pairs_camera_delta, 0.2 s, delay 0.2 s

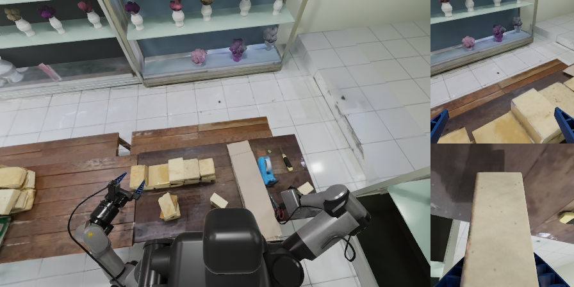R 501 295 1096, 50 7 86, -55 -74 39, 50. L -403 174 915, 35 -68 65, 93 32 -16, 101. Camera 1259, -1 -45 -89

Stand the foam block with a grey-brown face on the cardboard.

R: position x=+1 y=-13 z=-24 rotation rx=+0.3 ry=+0.3 rz=+0.0 grip=-42
